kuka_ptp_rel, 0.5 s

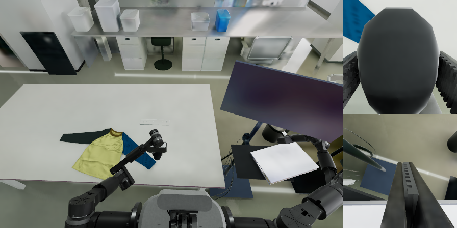R joints -21 29 12 -41 111 55 -47, 651 -782 191, 48 15 -86, 29 -96 0, 0. L joints -125 -94 142 -97 -29 120 -64, 496 168 185, 0 0 -100, 1 -100 0, 60. Camera -71 23 1336, 64 4 -77, 4 -100 -1

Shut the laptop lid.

R: PTP_REL {A1 -1.21, A2 0.64, A3 0.32, A4 0.86, A5 0.56, A6 -0.79, A7 -0.84}
R: GRIP(0.2)
L: GRIP(54.5)
